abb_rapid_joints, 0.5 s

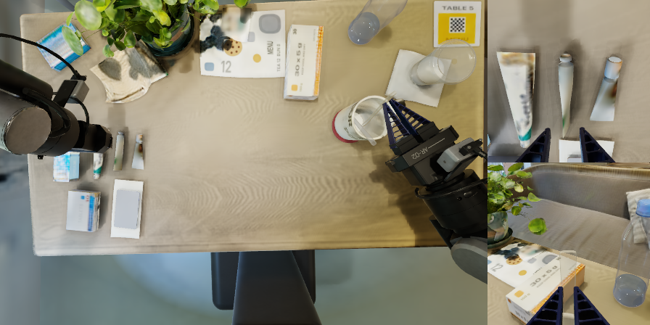R joints -34 -80 86 -109 92 49 66, 408 -235 194, 86 50 -12, 50 -87 1, 11. L joints -48 66 -51 -81 78 80 71, 353 361 83, -8 0 -100, -9 -100 1, 25. Camera 333 25 699, -5 2 -100, -3 -100 -2
T_ROB_R: MoveAbsJ [-34.5,-80.2,86.0,-108.6,92.4,49.3,66.3], vmax, fine, tool0;
T_ROB_R: g_MoveTo 11.0;
T_ROB_L: MoveAbsJ [-47.7,65.9,-51.2,-80.7,77.8,80.0,70.8], vmax, fine, tool0;
T_ROB_L: g_MoveTo 25.5;

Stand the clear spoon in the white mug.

T_ROB_R: MoveAbsJ [-32.7,-77.1,85.1,-104.6,94.7,49.5,68.0], vmax, fine, tool0;
T_ROB_R: g_MoveTo 4.3;
T_ROB_L: g_MoveTo 26.0;
